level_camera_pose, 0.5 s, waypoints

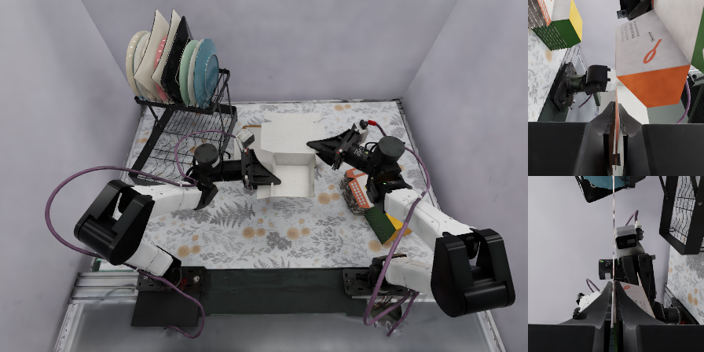R 117 567 440, -79 -1 61, -2 100 -2, 2. L 20 619 361, 100 -1 6, 0 -99 -16, 2. Camera 849, -2 86 52, 100 2 0
R529642360421499561498600498002 L505655340600499506500401484002

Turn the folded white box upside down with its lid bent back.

R529641359421500561498600498000 L505655340600499507500401484000
